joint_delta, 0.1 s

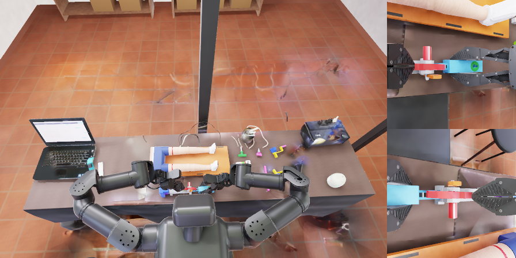R joints -86 -66 111 -134 -51 34 21, 297 -72 30, -2 55 -84, 100 2 -1, 30. L joints -95 62 -106 -135 63 46 -20, 298 55 79, 1 -51 -86, -100 -1 0, 0. Camera -82 -1 1339, 53 -2 -84, -4 -100 0

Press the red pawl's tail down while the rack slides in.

R502505499503497502495489 L501499498500501504502500
